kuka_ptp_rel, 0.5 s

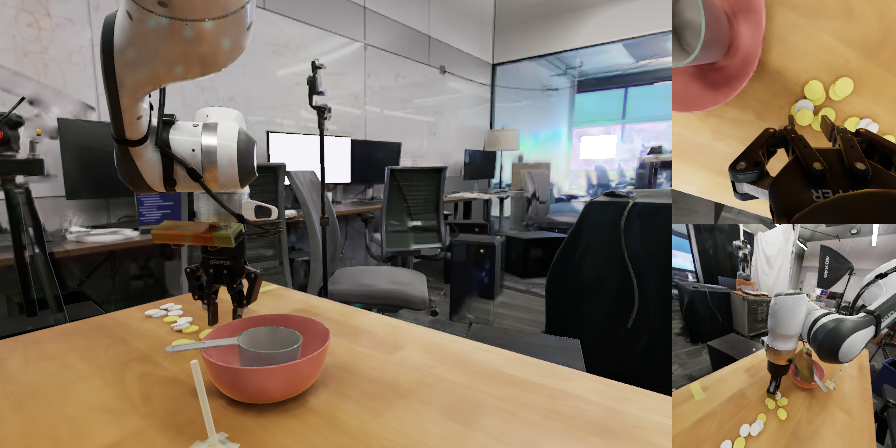R joints -29 62 59 -103 -64 123 27, 574 237 33, -4 -1 -100, -50 86 1, 39. Camera 260 -366 285, 69 71 -14, 72 -69 -2

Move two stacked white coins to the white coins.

PTP_REL {A1 10.05, A2 -1.29, A3 -1.39, A4 3.30, A5 -0.54, A6 -3.63, A7 12.40}
GRIP(38.7)
